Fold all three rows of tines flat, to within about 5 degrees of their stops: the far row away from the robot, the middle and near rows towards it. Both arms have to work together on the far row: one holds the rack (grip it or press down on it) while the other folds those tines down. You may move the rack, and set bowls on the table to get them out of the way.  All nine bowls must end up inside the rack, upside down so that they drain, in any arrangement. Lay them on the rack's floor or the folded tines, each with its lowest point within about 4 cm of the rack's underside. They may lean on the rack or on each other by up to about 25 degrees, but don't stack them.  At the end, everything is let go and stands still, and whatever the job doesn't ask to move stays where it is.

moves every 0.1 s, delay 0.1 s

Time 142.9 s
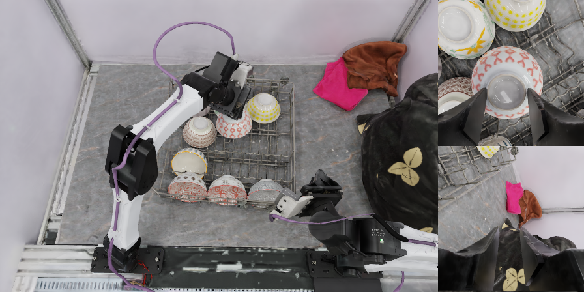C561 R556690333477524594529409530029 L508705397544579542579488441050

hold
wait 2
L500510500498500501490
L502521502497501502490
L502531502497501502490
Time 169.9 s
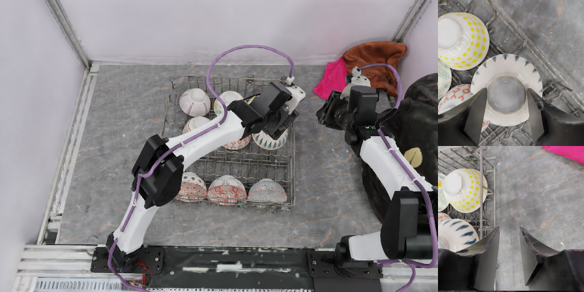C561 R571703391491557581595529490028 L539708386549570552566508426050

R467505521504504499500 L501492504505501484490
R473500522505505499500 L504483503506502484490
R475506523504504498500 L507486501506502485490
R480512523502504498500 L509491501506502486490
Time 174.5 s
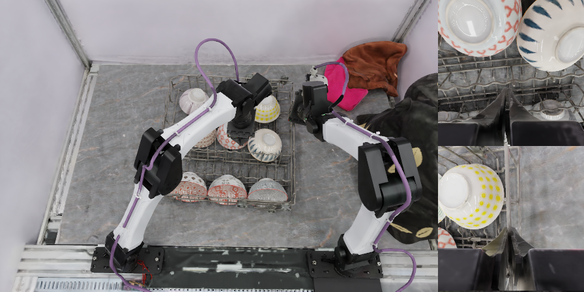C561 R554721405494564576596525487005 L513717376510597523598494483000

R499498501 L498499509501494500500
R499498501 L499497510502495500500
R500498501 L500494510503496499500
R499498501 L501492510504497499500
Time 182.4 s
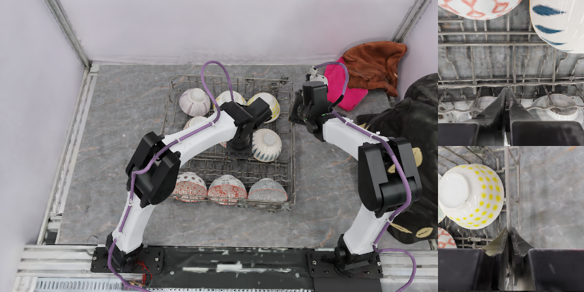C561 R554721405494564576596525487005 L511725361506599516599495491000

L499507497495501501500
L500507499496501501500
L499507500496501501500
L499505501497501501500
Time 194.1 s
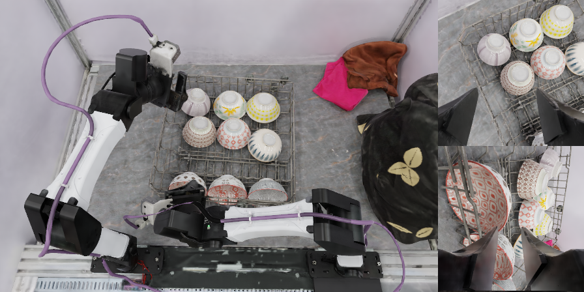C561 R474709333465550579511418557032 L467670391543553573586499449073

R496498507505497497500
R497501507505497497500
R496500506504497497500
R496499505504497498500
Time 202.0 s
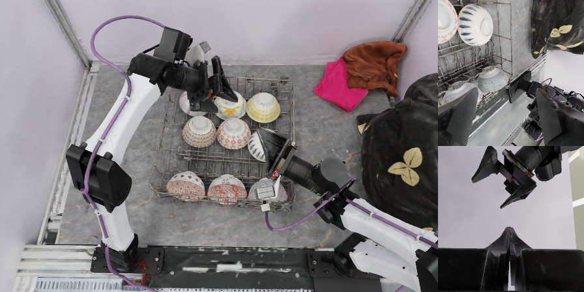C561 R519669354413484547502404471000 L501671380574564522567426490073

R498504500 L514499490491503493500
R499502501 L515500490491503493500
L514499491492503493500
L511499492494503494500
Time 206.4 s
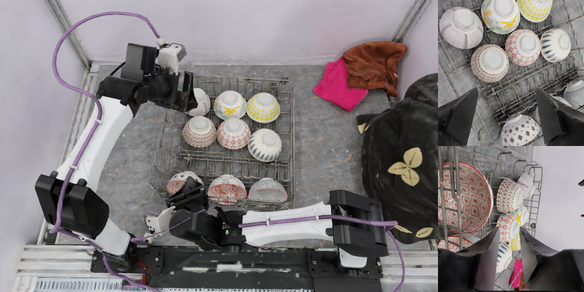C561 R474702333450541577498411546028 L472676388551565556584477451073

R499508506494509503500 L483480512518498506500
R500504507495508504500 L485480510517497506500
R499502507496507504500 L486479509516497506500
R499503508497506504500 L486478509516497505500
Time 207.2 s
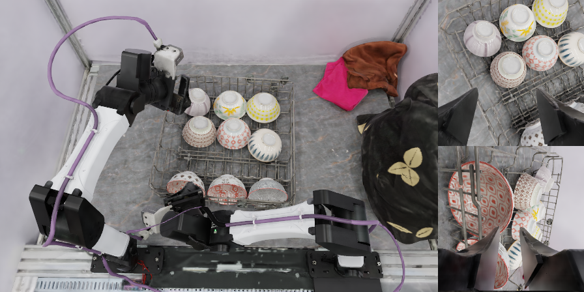C561 R473710333457547577501415553028 L468675390546560566585492448073

R498495507499504504500 L492481506511497502500
R498494506499503504500 L492482505510497502500
R498494506499503504500 L493481504509497502500
R498494506499503504500 L494482504508498501500
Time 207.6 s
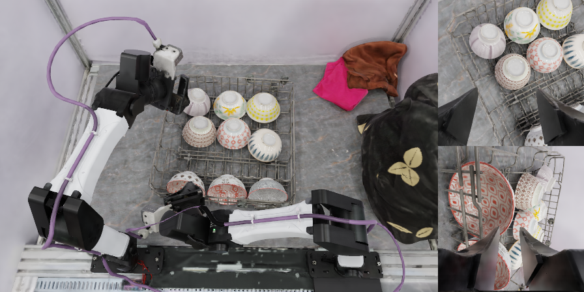C561 R473710333457548577502415553028 L467674390544558568586496448073

R498494506499503503500 L496488503505499500500
R499496504499502502500 L498494503
L500499502
hold
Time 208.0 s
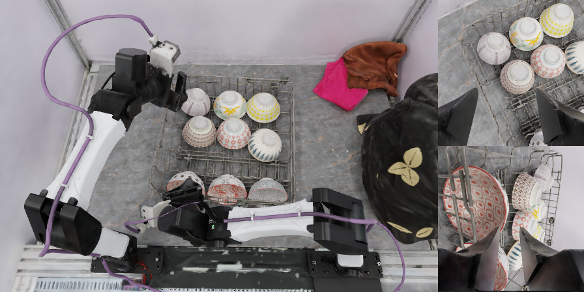C561 R472708335458547578506416554028 L466670391543554572586499449073

R501502499
hold
hold
R499504502497500500500
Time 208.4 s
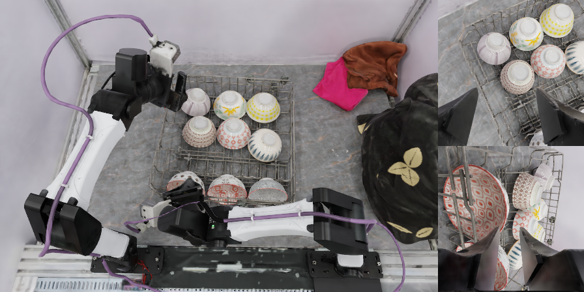C561 R472709335458547578506416554028 L466670391543554572586499449073

R498507505494501500500
R496509509494502499500
R494509512495503499500
R493511513497502499500
R493512512498502499500
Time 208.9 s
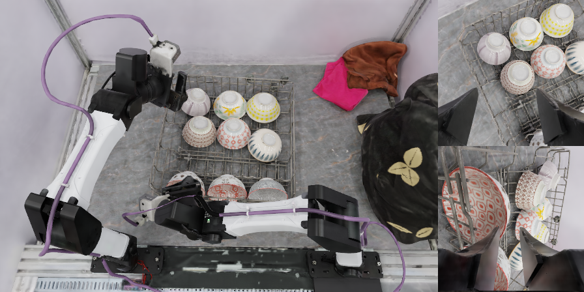C561 R471711338461551577507418557028 L466670391543554572586499449073

R493511511
R493505508
R493502507499501501500
R493500506
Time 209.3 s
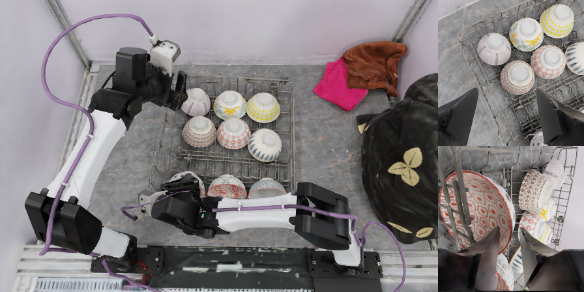C561 R471715341464552577506419558028 L466669391543554572586499449073

R492501507
R495504507499501500500
R495504508
R494501505
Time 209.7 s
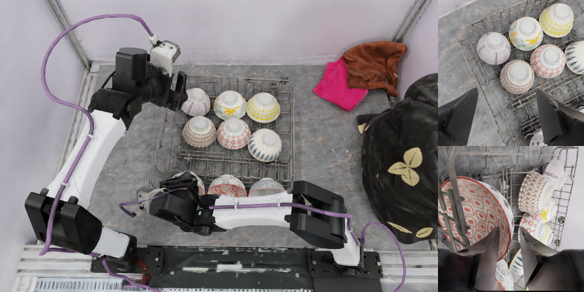C561 R469716343466553578507419558028 L466670391544554572586499449073

R496500503
R497498501501500501472
R497498500502499501472
R498498499504499501482
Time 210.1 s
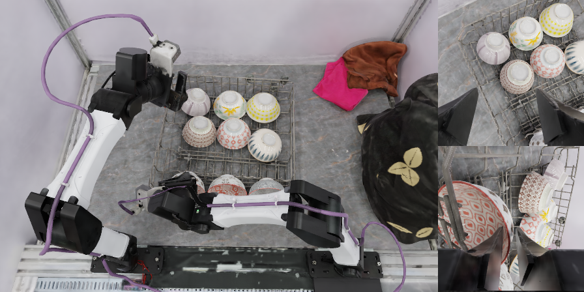C561 R469716344466552578508419558013 L467670391544554572586499449073

R498498499506499500494
R499498499507499499494
R501498500507500499494
R501498501506500500494
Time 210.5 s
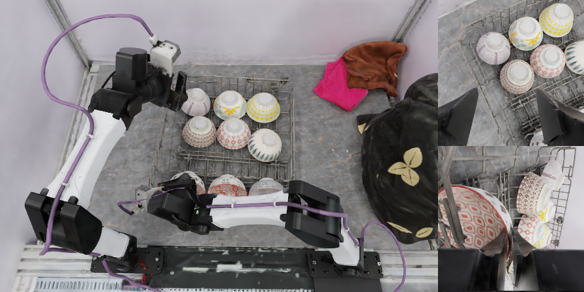C561 R468716345466551579508417556007 L467670391544554572586499449073

R501498501505500500495
R501498501504500500495
R501498501504500500495
R501498501
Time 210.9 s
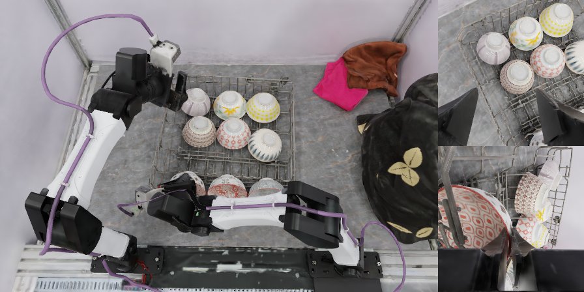C561 R468716345466549581507416554006 L467670391544554572586499449073

R501498501
hold
hold
hold
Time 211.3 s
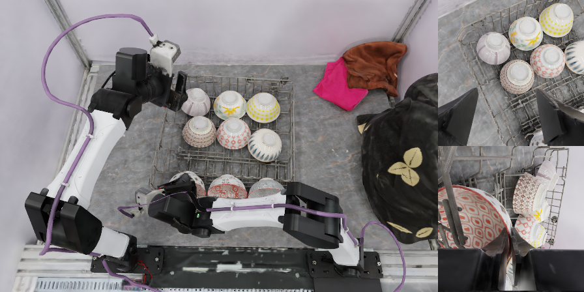C561 R468716345466547582507415552006 L467670391544554572586499449073

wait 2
R500497497505500500496
R500494493510500499496
R500491492514500499496
R499487490517501498496
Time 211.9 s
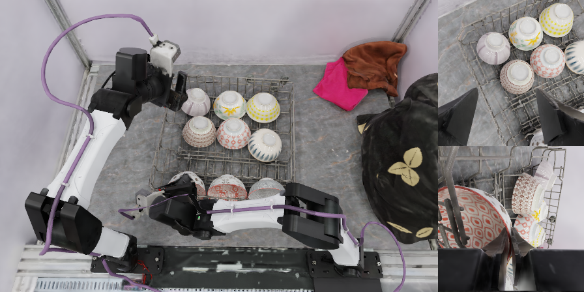C561 R469716344466544583507413549006 L467670391544554572586499449073

R498480490519501498496
R497475491519501499496
R499469493518501499496
R500466496516502499496
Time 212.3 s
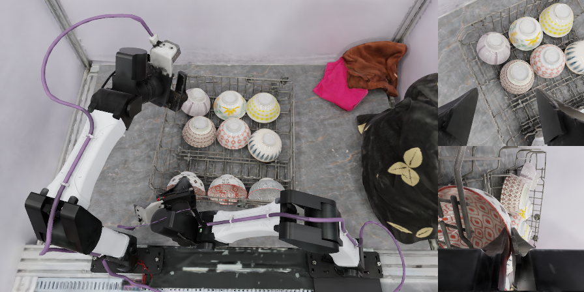C561 R468713341465531588504406535005 L467670391544554572586499449073

R500460499512502500496
R500454500508502500496
R501446500505501501496
R500435499503500502496
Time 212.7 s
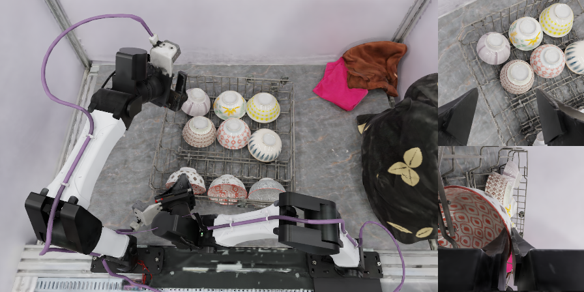C561 R468708342467523591500403525005 L467670391544554572586499449073

R499436499503500504496
R508434501505495505496
R520440503508491503496
R520455503508491501496
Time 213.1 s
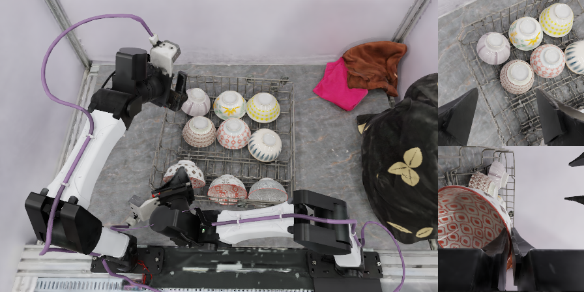C561 R469696342465520592501402522005 L467670391544554572586499449073

R522459504509486501496 L501500500
R521460508511482502496 L502500499499499500500
R521466508510482501496 L502500499
R522459509512480503496 L508500497495499497500
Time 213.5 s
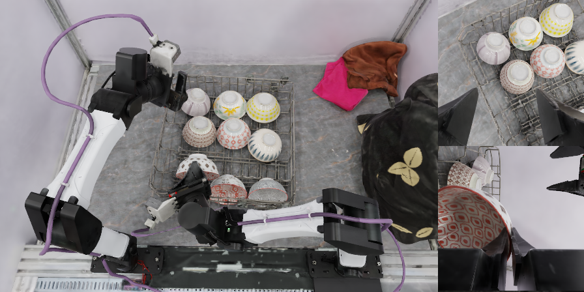C561 R480690343457515589494401514005 L467670391544554572586499449073

R519452507513477505496 L514501495490499494500
R515458503512478505496 L515502494489499494500
R519459504513477504496 L520505490486500492500
R519460503515475504496 L524507486483501491500
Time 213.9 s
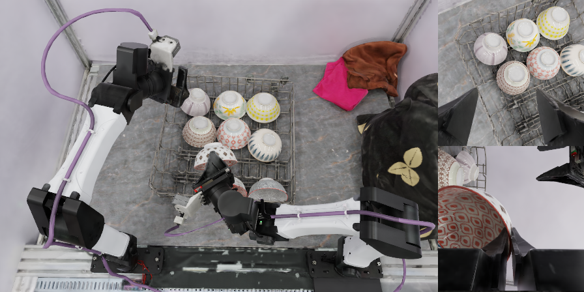C561 R490683347446509584491400505005 L468668392544556570587493451073

R515468500513476503496 L523505486485501491500
R519470500514475503496 L525505486483500490500
R519470498515473503496 L526506483482500490500
R515474496514474503496 L524504485484500491500
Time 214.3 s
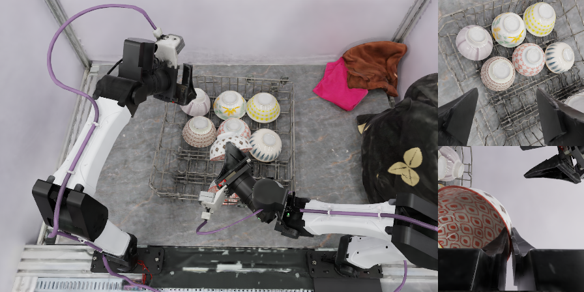C561 R501679351435503576490401495005 L473669391548561563586481453073

R520474496515473503496 L525505484483501490500
R518471493517470503496 L525505483482501490500
R513475490516471503496 L523504484483501491500
R514474489516473503496 L526504483482501490500
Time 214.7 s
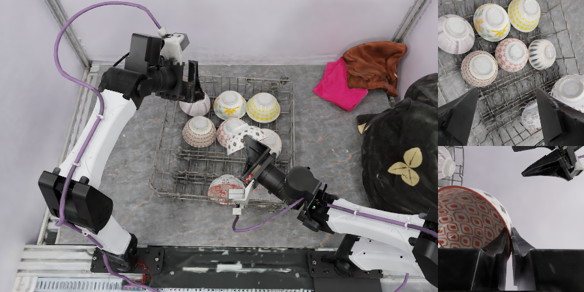C561 R513678356425498566489402486005 L479669389553564555584468457073

R508473485516472503496 L528504481480501488500
R500475481514474503496 L531503480478501487500
R496475481512480503496 L533503480476501486500
R488476479510484503496 L534503479475501486500
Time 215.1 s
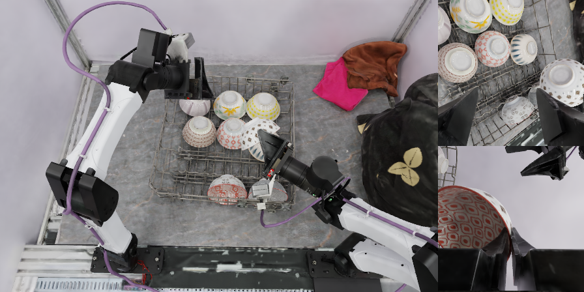C561 R520677358417495555491403478005 L485670387560566546580453463073

R487478480509486503496 L534503478475500486500
R491479484508490504496 L534502478475500486500
R493479486508492504496 L534500478476501486500
R495480489507494504496 L526499482481501489500
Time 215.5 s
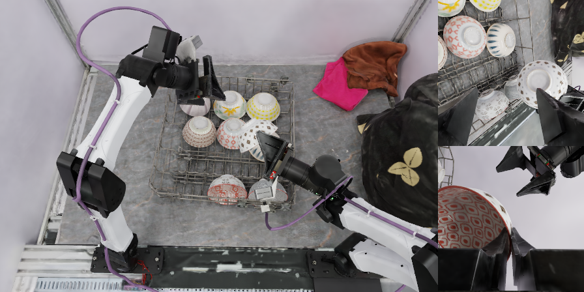C561 R519675356413493548494403475005 L493671384567566533574438475073

R496485492505495503496 L523499482482501490500
R497491495503497501496 L521499483484501491500
R498497499 L521498484485501492500
R499499501 L519499485487502493500
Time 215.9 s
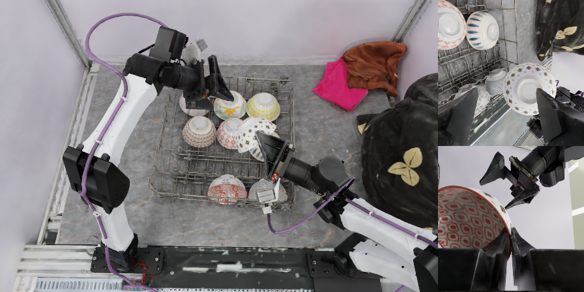C561 R517671353411488543498405469005 L498671382573564525568428485073

R499499502 L518499487489502494500
R500499502 L516499488489502494500
R500499502 L516499488490502494500
R500499502 L517499489490502494500
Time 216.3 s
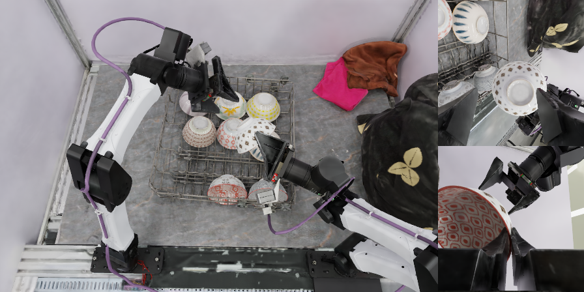C561 R517671353410488542498405469005 L502671380576562520565424492073

R500500502 L515499490491502494500
R500499502 L513499491493502495500
R500498502 L511500493495502496500
R500498502 L509500493496502497500
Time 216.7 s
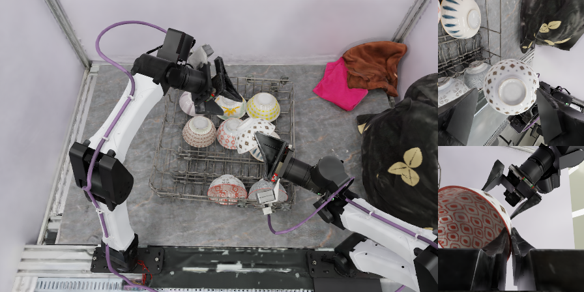C561 R517671353410489542498405469005 L504671379578561516562421497073

L508501493497502498500
L507502493497503499500
L507502493498503499500
L506503494498502499500
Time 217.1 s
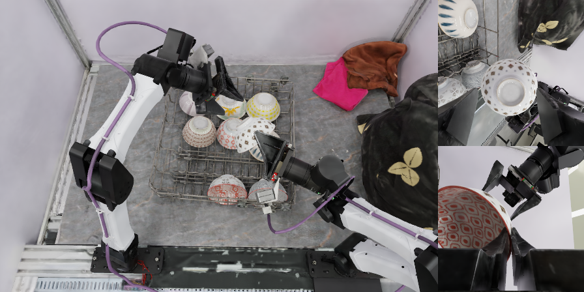C561 R517671353410488542498405469005 L505670378579560515561421498073

L504502496
L501502498
L499503499
L499503499
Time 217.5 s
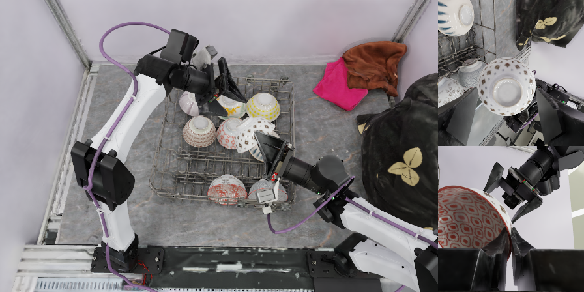C561 R517671353410488542498405469005 L507670377580559514560420497073

L499503499
hold
hold
hold
